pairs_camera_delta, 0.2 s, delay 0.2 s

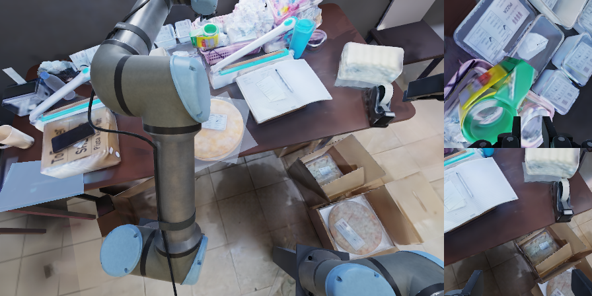R 395 -93 370, 16 -7 98, 98 12 -15, 87. L -94 -555 825, -23 1 97, -77 -61 -18, 24. Camera 760, -8 -40 -91

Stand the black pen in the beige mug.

R: position x=+0 y=+0 z=+0 rotation rx=+0.0 ry=+0.0 rz=+0.0 grip=+1 | L: position x=+126 y=+51 z=-32 rotation rx=-3.9 ry=-3.8 rz=+34.5 grip=-1
